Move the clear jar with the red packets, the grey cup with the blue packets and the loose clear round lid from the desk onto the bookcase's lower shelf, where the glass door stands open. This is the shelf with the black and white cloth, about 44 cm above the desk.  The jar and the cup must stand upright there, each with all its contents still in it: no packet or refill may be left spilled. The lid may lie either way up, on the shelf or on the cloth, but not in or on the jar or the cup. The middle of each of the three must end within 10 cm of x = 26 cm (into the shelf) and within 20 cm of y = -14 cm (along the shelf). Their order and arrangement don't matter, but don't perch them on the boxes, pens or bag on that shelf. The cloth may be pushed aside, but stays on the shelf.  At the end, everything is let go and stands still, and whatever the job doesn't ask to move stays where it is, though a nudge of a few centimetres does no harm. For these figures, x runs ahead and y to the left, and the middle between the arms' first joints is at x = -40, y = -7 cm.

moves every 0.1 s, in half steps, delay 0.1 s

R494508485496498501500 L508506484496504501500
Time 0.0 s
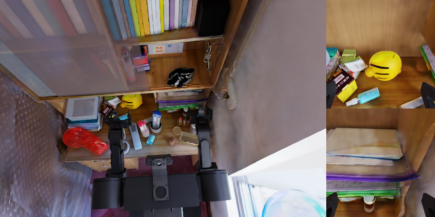C565 R546768378495534594600498506099e564795269 L432770372497536593600499504099e425795261

R484514467492496500500 L514512472492510500500
R473528432485492499500 L530524437486520501500
R465534408482490500500 L536532411481526505500
R456542385477488499500 L546538390477532508500
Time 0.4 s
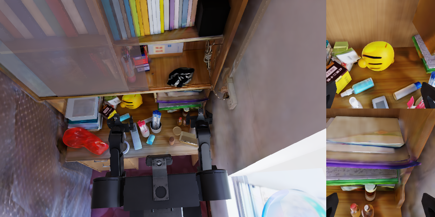C565 R545773370495543590600498507099e564795263 L437775364506544590600498495099e423795255

R448544377476484502500 L552536385477534508500
R449540381478486501500 L549532389480532509500
R455536391478488501500 L545530399481530509500
R462522421484490502500 L534520426487524507500
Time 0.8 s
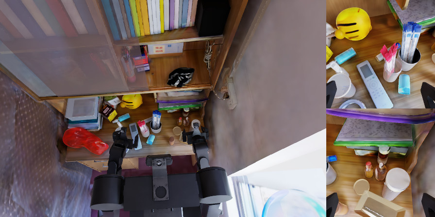C565 R537784346488560579599498516099e564793243 L449785340524560576595499470099e416790237

R470512443490494502500 L522512447491516506500
R481502472 L508502475497508503500
R482498486 L504496491
R488494495 L498494499
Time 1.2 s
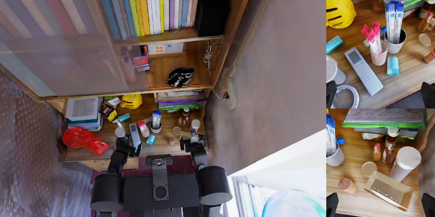C565 R535787339487564576598499518099e564791236 L452787333528564572593499464099e413788231

R488496495 L498494500
R489494497 L498494500
R489496497 L498494500
R491496496 L498494500
R493498498 L498496500
R497500497
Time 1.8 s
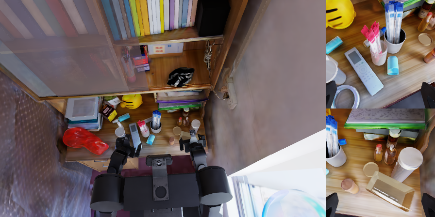C565 R534786339486564576598500519099e563791236 L452787333528564572593500464099e413788231

hold
hold
hold
hold
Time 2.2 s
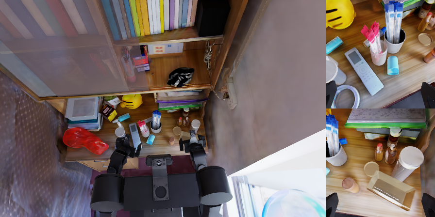C565 R533786338486564576598500519099e563791235 L452787333528564572593500463099e413787230

L502514508506502499487
L504528516509502496487
L499568523513502493494
L497606532517502492500
L494640536516502488500
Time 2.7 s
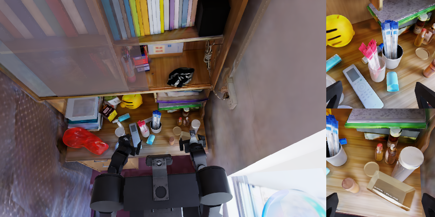C565 R533786338486564576598500519099e563791235 L454789339535545582591502460086e413787229

L498652544521504485500
L499652539516504488500
L500642535512504489500
L500600533510502491500
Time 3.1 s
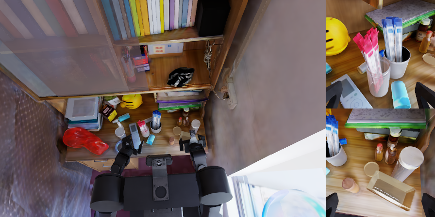C565 R533786338486564576598500519099e563791235 L454810347543523587590502456086e413787231

L501582522502502493500
L506552507
L506536501494500499500
L506518499
